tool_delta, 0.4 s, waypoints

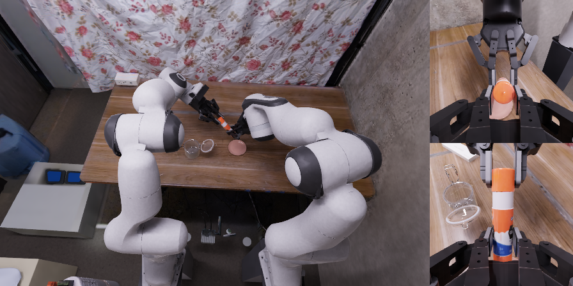R 97 970 675, -63 71 31, 45 0 89, 25. L 33 926 708, 77 51 -40, -46 0 -89, 25. Camera 1141, 1 85 53, 100 -2 0

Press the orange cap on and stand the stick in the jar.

R511499501500501500475 L496501508501500500475
